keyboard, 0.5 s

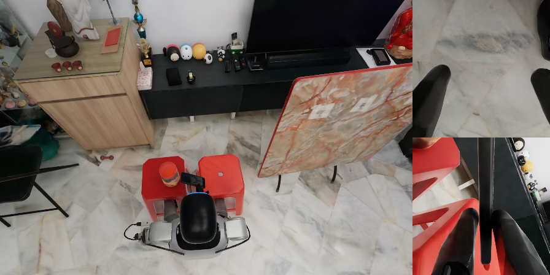R -47 1185 417, -29 24 93, 40 -85 35, 10. L -361 1355 183, -22 95 20, 97 21 9, 73. Camera 1289, 0 84 54, 100 0 0

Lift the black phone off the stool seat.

R> x10 L> a1 w2
